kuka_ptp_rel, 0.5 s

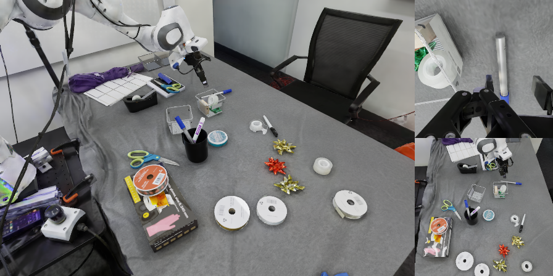R joints 27 61 -24 -72 8 143 33, 799 106 77, 26 -20 -95, 40 91 -8, 52. Camera 264 -721 618, 40 62 -67, 82 -57 -5

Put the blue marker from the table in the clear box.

PTP_REL {A1 0.17, A2 1.73, A3 -0.57, A4 -0.48, A5 -1.59, A6 4.22, A7 -2.28}
GRIP(51.2)
